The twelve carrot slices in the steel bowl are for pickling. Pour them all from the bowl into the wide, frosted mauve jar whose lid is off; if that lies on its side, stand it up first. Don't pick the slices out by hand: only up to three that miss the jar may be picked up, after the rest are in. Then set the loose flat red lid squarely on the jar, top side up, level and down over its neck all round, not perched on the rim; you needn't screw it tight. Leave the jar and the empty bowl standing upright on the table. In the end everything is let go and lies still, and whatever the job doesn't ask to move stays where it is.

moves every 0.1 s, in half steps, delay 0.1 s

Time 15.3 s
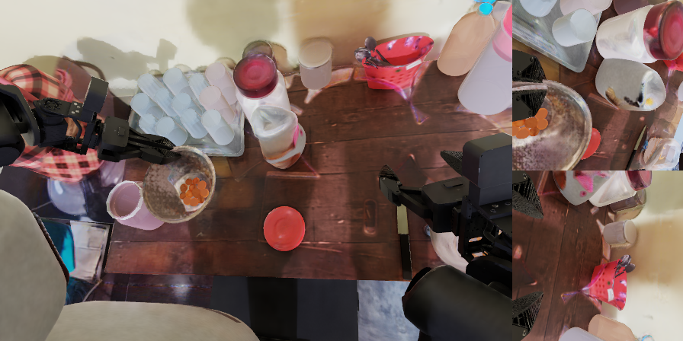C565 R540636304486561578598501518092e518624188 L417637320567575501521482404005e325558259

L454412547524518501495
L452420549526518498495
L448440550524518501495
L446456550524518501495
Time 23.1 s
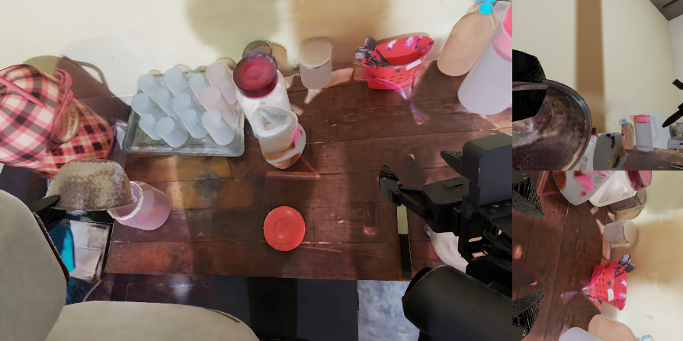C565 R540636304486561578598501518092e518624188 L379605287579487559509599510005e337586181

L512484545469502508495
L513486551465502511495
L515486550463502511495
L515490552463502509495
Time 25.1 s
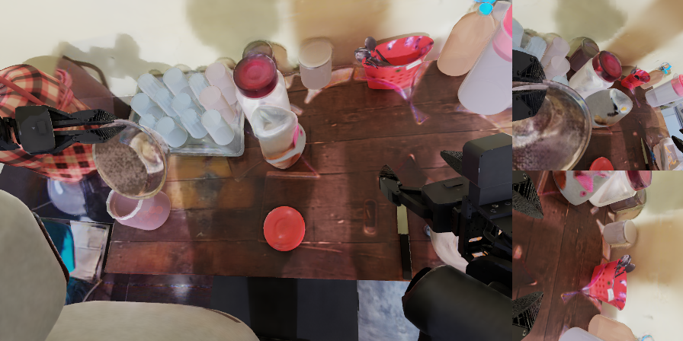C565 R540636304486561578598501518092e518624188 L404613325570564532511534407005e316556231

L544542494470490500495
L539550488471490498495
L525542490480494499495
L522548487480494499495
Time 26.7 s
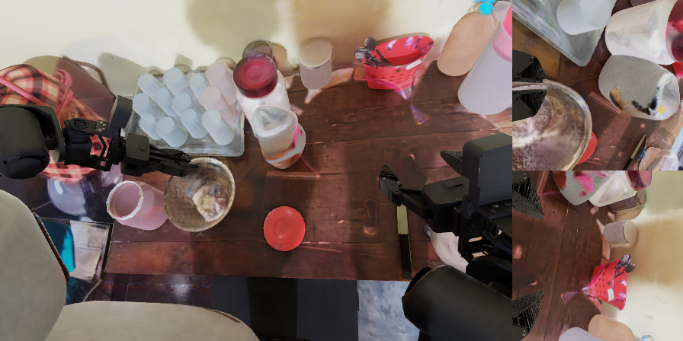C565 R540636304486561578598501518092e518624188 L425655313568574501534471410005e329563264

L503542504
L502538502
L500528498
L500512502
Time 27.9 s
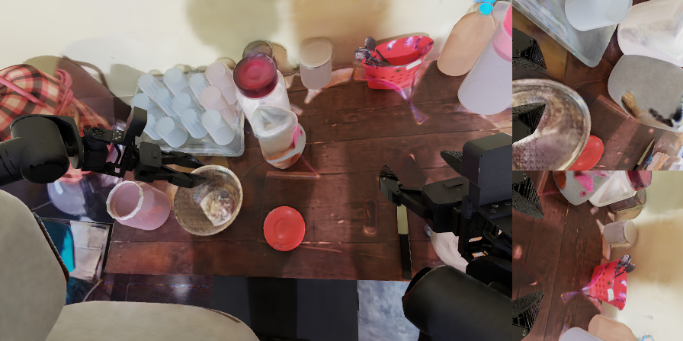C565 R540636304486561578598501518092e518624188 L426663314568574501534470411041e331565267

hold
L499488506
L497480508
L496462517
L495450521
L497454521
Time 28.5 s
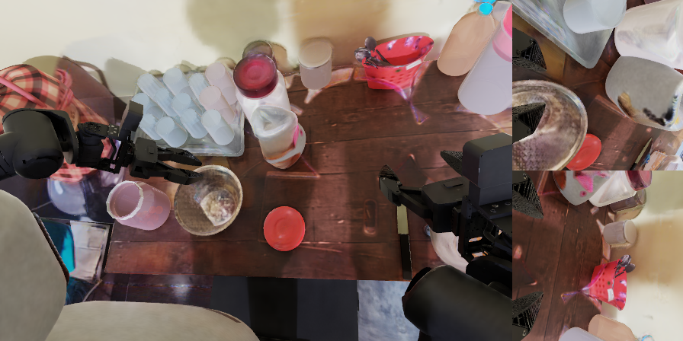C565 R540636304486561578598501518092e518624188 L425657316567574501534470411041e330563266

L498464516
L499482506
L501492504
hold
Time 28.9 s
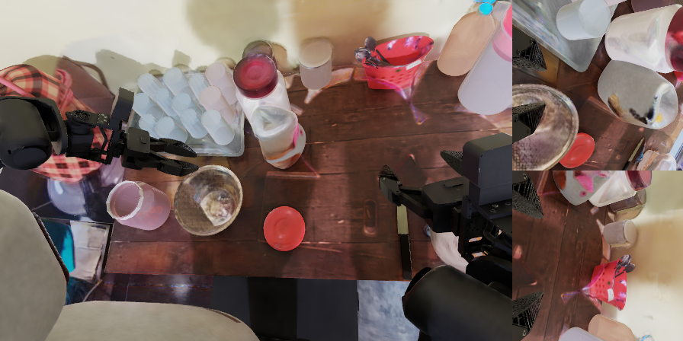C565 R540636304486561578598501518092e518624188 L425653318567574501534470411041e330561266

hold
R492502499500496500500 L493488497500500500509
R484504500500492500500 L487480496500500500509
R465512499500482500500 L471464494500500502512
R451518499498474498500 L456452490501502504508
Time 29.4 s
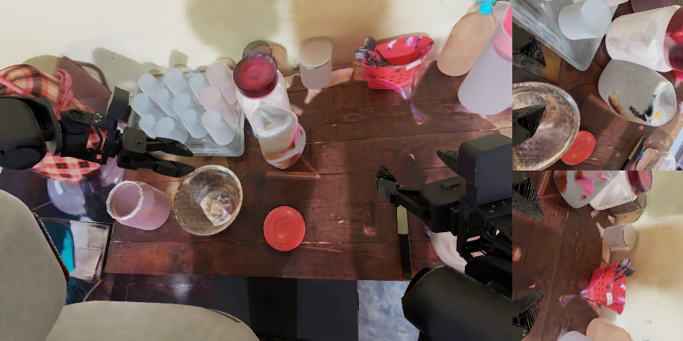C565 R537636304481560577597500524092e519623187 L422649316567574500534469411050e328559263

R447524497498472498500e539482474 L444452492505502507510
R443522498498470498500e543480476 L440458490506502511507
R459522494497478496500 L452468489503502510505
R453518497498476498500 L450472489506504511507
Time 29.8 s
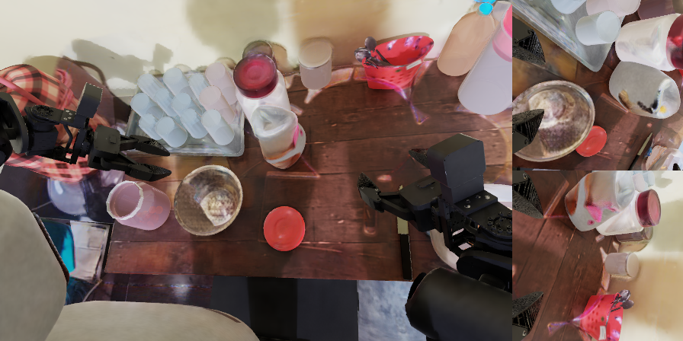C565 R527640304468561572591499542092e525620184 L411641313562578500534473410059e323556255

R445520498498472500500 L439476484504504514506
R453518499498476498500 L448476489504502512505
R457518496498476498500e540484498 L448476489506504511507
R453518497500472498500e545482502 L439476484504506514506
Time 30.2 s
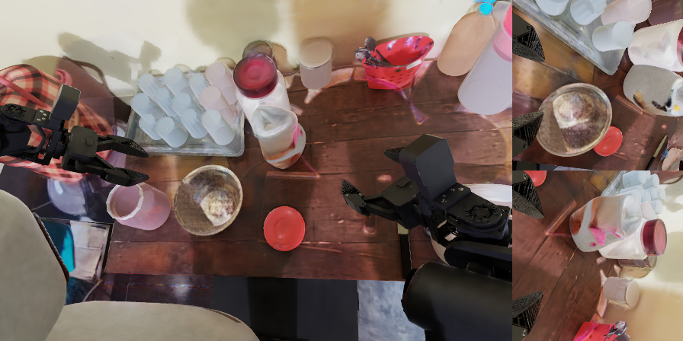C565 R516643304455562565582499558092e530618184 L399637310554584500533479408066e320555248

R465520495500476498500 L448478487504502512500
R467520493498476498500 L450478489506502511507
R468522490498472498500 L439476484504504516506
R475516491500476498500 L448478487504504512500
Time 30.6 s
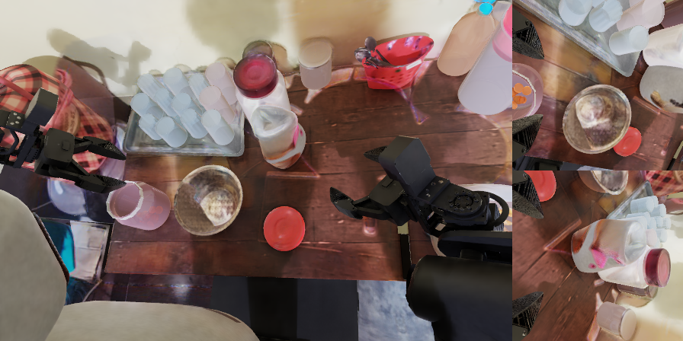C565 R509647303445563555569498572092e537616185 L387633306546589500533483407074e317555240

R480518491498476498500 L450476489506504511507
R480518487498472498500 L439478484504504514506
R486518490500478498500 L448480487504502512505
R484518490500478498500 L447480485504502512507
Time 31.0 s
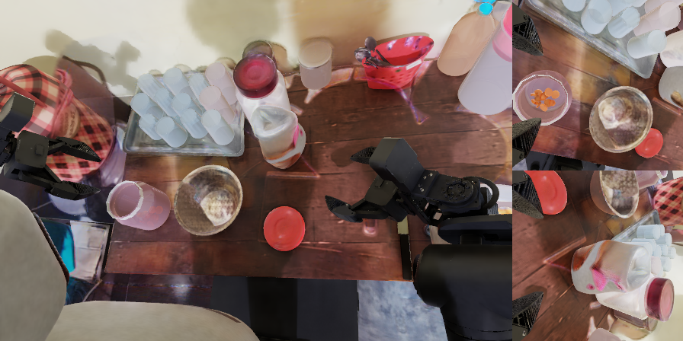C565 R505650301438564545556497583092e542614188 L376629303538593501531488406081e316556232

R480520487498472498500 L441476482504504516506
R486516490498476498500 L447480485504502514500
R486516490500476500500 L449482485504504512507
R482518486500472500500 L439480482504504514506
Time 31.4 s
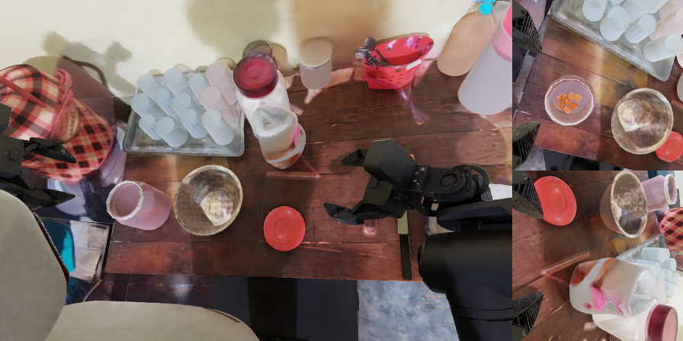C565 R502653298431564533540497592092e547613192 L365625300529596503529494405087e315557225

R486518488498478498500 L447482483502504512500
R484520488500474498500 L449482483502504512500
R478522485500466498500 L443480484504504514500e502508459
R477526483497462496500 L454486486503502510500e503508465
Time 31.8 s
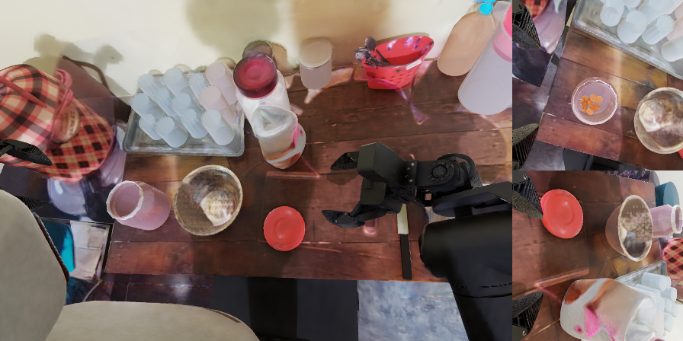C565 R498657295426565517521497598092e550612199 L353620297519598504527498404092e315557218

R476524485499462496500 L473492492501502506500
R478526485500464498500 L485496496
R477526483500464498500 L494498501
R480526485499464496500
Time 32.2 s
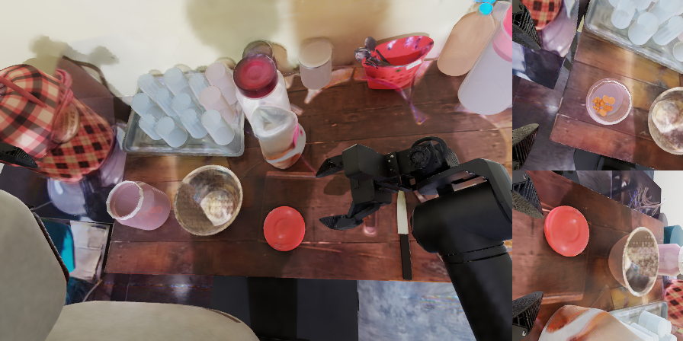C565 R493662291425566497494497600092e552611209 L350619295517598504526499403092e316558214

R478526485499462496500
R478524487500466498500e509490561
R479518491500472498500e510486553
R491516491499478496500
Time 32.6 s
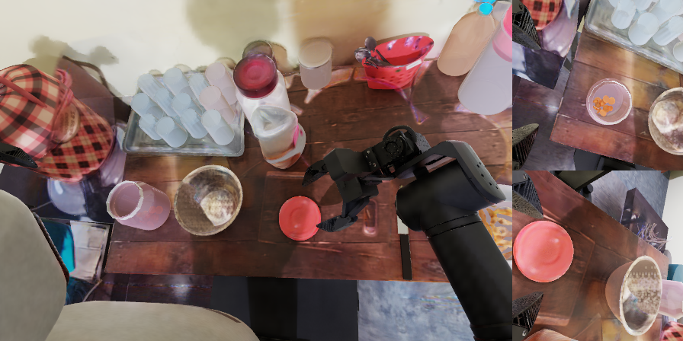C565 R488667288429568479470498595092e552611219 L349619296517598504526499404092e316558214

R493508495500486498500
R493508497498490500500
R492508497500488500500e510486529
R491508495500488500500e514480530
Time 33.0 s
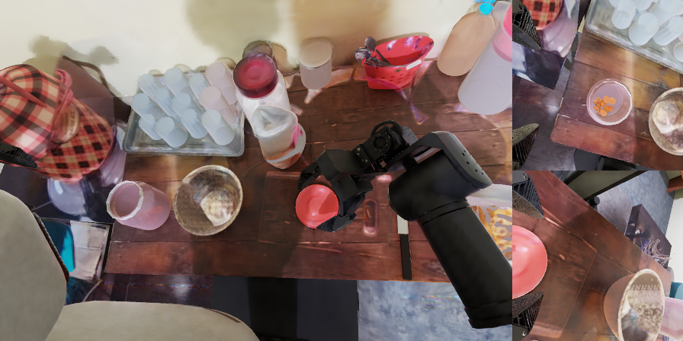C565 R486669287432568472461498592092e552610224 L349619296517599504526499403092e316557214

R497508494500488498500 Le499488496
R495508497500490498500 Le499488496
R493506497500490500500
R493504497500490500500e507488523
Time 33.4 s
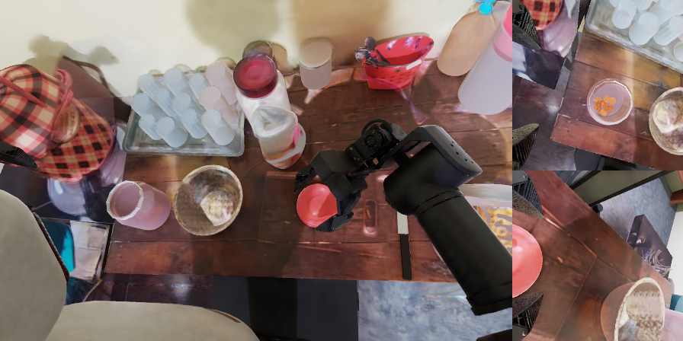C565 R486670286434568468455499589092e553609228 L349619296517599504526499403092e315556214

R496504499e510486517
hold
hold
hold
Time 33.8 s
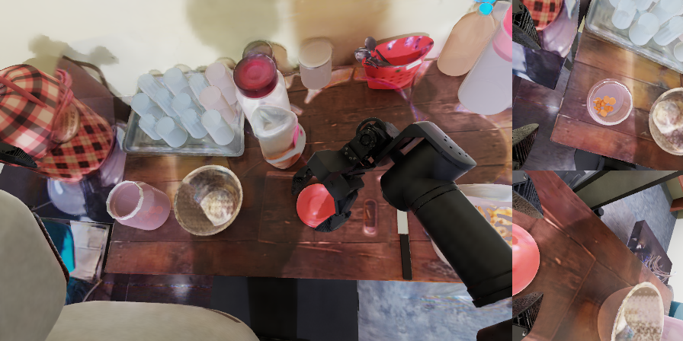C565 R485671286436568465452499588092e554607230 L349619296517599504526499403092e315556214

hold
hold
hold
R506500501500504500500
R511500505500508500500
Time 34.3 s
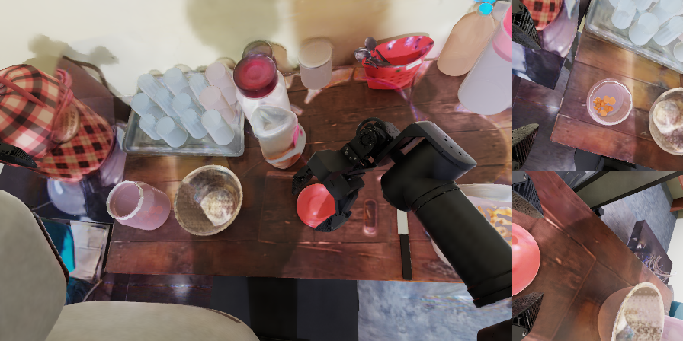C565 R485671286435568466453499588092e555607230 L349619296517599504526499403092e315556214

R525500507500516500500
R536500509500522500500e531476477
R550502511498528500500e536470471
R556502512498530500500
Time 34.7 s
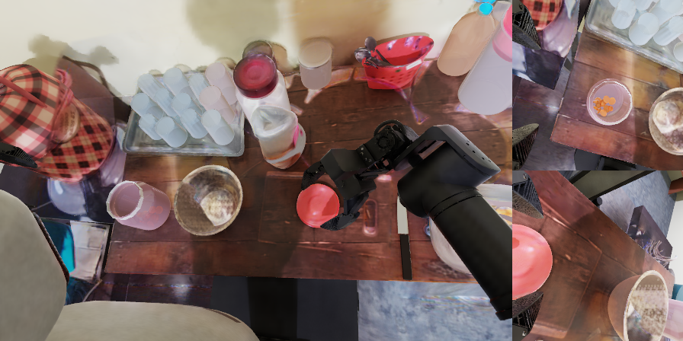C565 R492670289430568477467498594092e559604226 L349619296517599504526499403092e315556214

R535504505498518500500
R531502504498516500500
R531502508498520502500
R540504509498520500500
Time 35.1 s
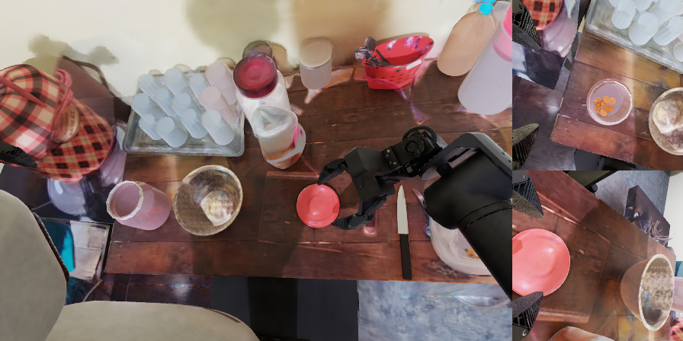C565 R499670291427567487481498598092e563600221 L349619296517599504526499403092e315556214

R523504503498512498500
R518502501500510498500
R515500504500510500500
R518502501498510500500
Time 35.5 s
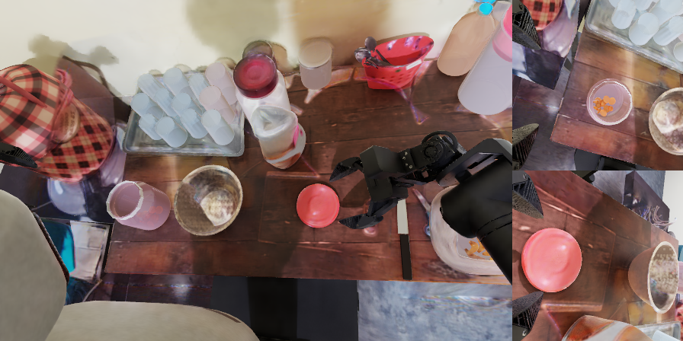C565 R504670292426567493489499599092e565598218 L349619296517599504526499403092e315556214

R514502502498508500500
R514502500500506500500
R510502501
R510502501500506500500
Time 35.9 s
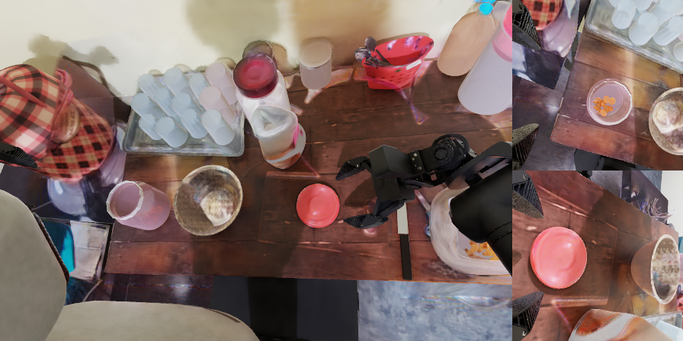C565 R506671293426567496493498600092e566597217 L349619296517599504526499403092e315556214

R508500501498506500500
R510502501498506500500
R506502499
R504502497
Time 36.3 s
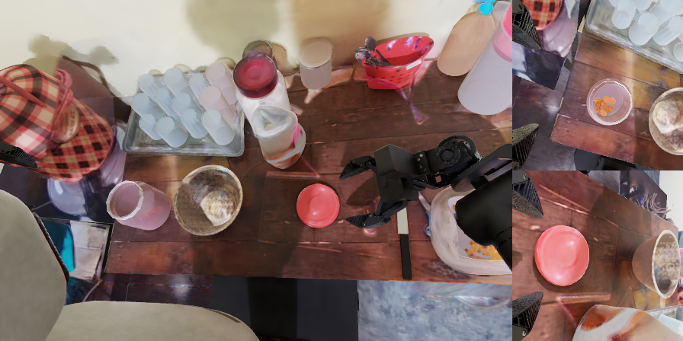C565 R508671293426567499497499600092e567596216 L349619296517599504526499403092e315556214

hold
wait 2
R494514499
R486526498500502500500
R473540498500504500500
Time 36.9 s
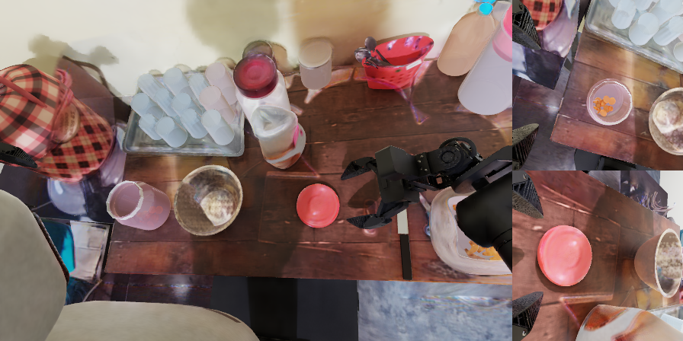C565 R507673293426567499498499600092e566598216 L349619296517599504526499403092e315556214

R467548497
R467544495
R469530498
R474514504
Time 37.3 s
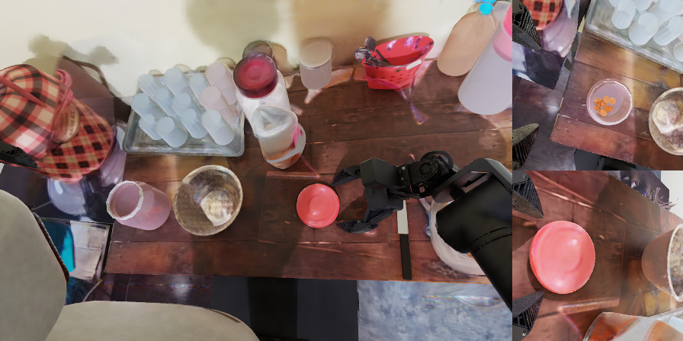C565 R502681293426567500499499600092e562602216 L349619296517599504526499403092e315556214

R476506501
R480502501
R484502500
R490502499500502500494
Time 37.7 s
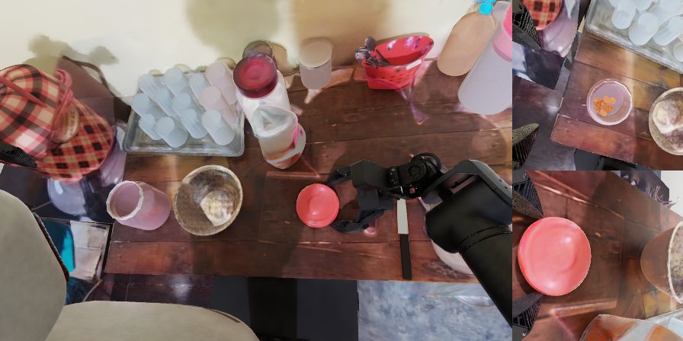C565 R498682293426567500499499600092e561603216 L349619296517599504526499403092e315556214

R494502499500502500494
R497502496500500500494
R500502498498500500504
hold
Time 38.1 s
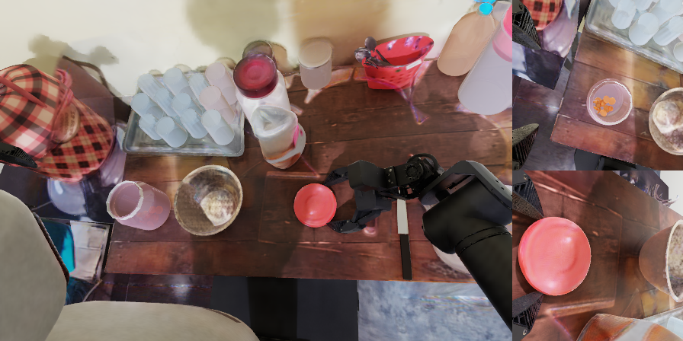C565 R497682293426567501500499600091e561603216 L349619296517599504526499403092e315556214

R500492498
R500482500
R500462500
R500450500
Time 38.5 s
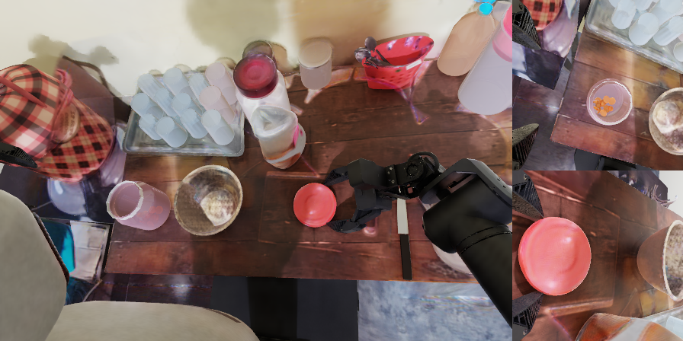C565 R497678293426567501501500600091e562602216 L349619296517599504526499403092e315556214

R500456500
R500468498
R500484498
R500494498e497504494
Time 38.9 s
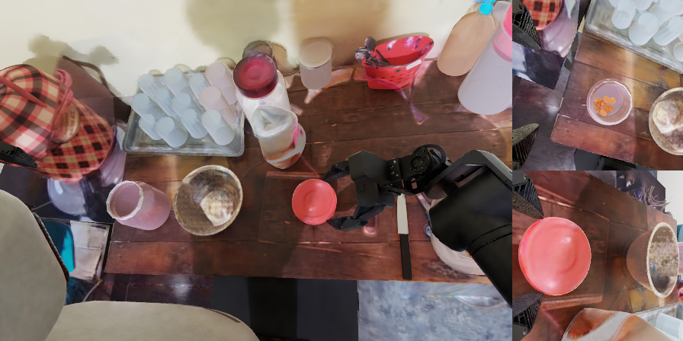C565 R498672293426567501500499600091e565599215 L349619296517599504526499403092e315556214

Re495506495
R496498501
hold
hold
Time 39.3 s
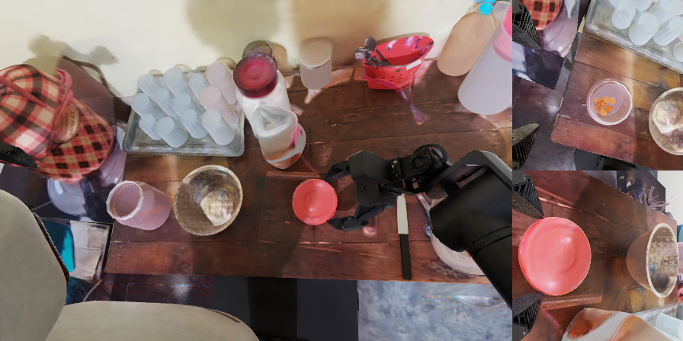C565 R497672293426567501500500600091e565598214 L349619296517599504526499403092e315556214

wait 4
R495488497
R489478491
R479458481
R470440472500502500500
R461420465
